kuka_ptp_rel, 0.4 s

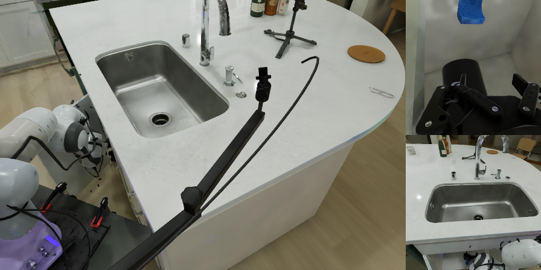R joints 17 101 8 -50 -100 138 154, 670 176 334, 59 -42 -69, 72 66 21, 86. Camera -184 -617 1522, 67 24 -70, 34 -94 0

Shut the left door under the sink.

PTP_REL {A1 0.62, A2 -0.38, A3 -1.20, A4 -0.39, A5 1.00, A6 0.62, A7 0.48}
GRIP(88.0)
